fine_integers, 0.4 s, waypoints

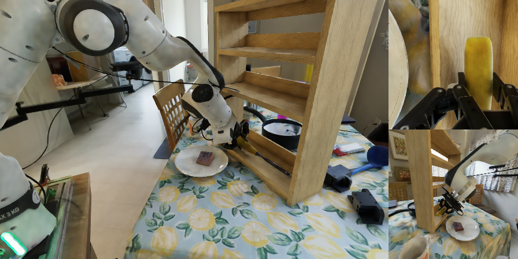R 754 64 63, 60 19 -78, 79 1 61, 32. Camera 297 -529 490, 34 83 -43, 91 -40 -5
75353,6425,6343,18237,19737,8234,3193

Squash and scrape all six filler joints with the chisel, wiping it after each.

75337,6328,6634,18318,19652,8197,4625
